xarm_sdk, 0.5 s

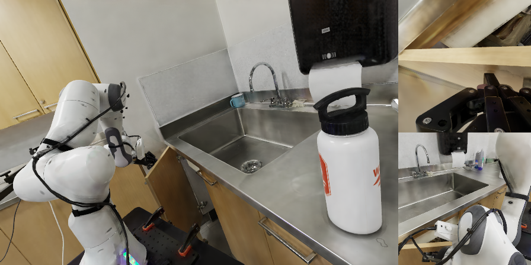R 510 472 -71, 75 -17 -64, -60 -59 -54, 1. Camera -67 -581 400, 65 69 -31, 61 -72 -32
arm.set_servo_cartesian([509.8, 472.3, -70.7, -139.8, -33.1, -70.0])
arm.set_gripper_position(6)

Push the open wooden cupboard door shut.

arm.set_servo_cartesian([571.2, 440.6, -115.7, -159.5, -50.0, -46.3])
arm.set_gripper_position(0)
